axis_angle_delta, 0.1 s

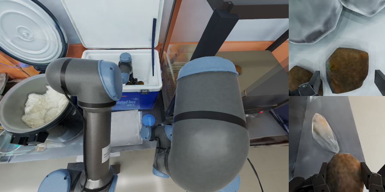R 212 -258 80, 4 -74 -67, -100 2 -7, 54. L 655 73 67, 0 0 -100, 43 90 0, 81. Camera 71 -1 942, 47 -5 -88, -5 -100 3

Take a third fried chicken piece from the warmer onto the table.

right position: -0.3 3.1 -4.2; rotation: 0.80 0.59 0.15 6.4; gripper: 4.4
left position: 0.0 0.0 0.0; rotation: -0.64 0.47 0.61 0.1
